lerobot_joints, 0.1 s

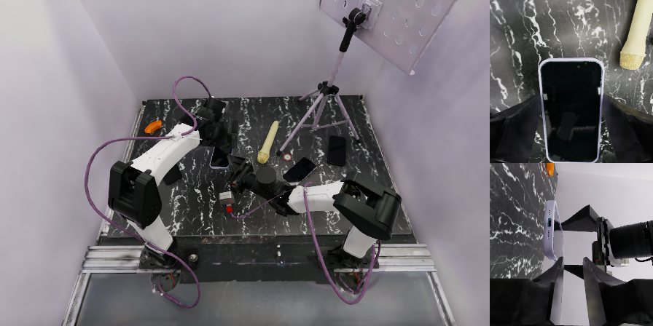R joints 58 99 42 50 1 -92, 293 90 170, 54 83 -14, 3 14 99, 25. L joints -26 100 84 -40 -3 -17, 385 118 145, 53 -20 -82, -17 -98 13, 75. Camera -122 23 851, 51 2 -86, 0 -100 -2
{"right_j1.pos": 57.8, "right_j2.pos": 99.2, "right_j3.pos": 42.3, "right_j4.pos": 49.8, "right_j5.pos": 0.9, "right_j6.pos": -92.3, "right_grip.pos": 27, "left_j1.pos": -25.6, "left_j2.pos": 99.7, "left_j3.pos": 84.3, "left_j4.pos": -40.1, "left_j5.pos": -2.9, "left_j6.pos": -17.4, "left_grip.pos": 83}

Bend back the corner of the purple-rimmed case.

{"right_j1.pos": 57.7, "right_j2.pos": 99.0, "right_j3.pos": 42.3, "right_j4.pos": 49.2, "right_j5.pos": 0.7, "right_j6.pos": -92.2, "right_grip.pos": 27, "left_j1.pos": -25.6, "left_j2.pos": 99.7, "left_j3.pos": 84.3, "left_j4.pos": -40.1, "left_j5.pos": -2.9, "left_j6.pos": -17.4, "left_grip.pos": 38}
